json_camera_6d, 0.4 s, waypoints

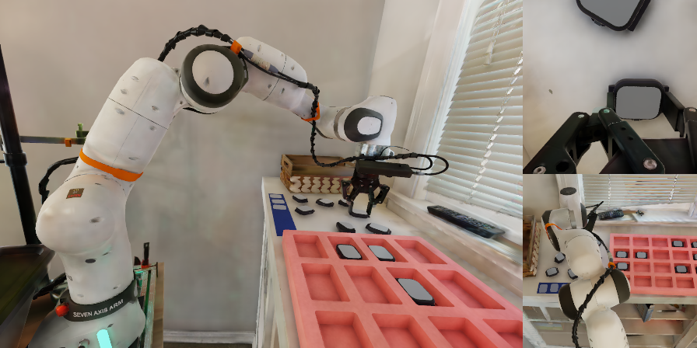R 319 118 675, -7 96 26, -98 -11 16, 52. Camera 286, 7 -96 -26
{"arm": {"position": [0.319, 0.118, 0.675], "rotation": [-0.179, 0.242, -0.954, -0.982, -0.109, 0.157], "gripper": 0.052}}

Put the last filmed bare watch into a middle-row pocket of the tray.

{"arm": {"position": [0.309, 0.071, 0.631], "rotation": [-0.278, 0.226, -0.933, -0.957, -0.142, 0.251], "gripper": 0.012}}
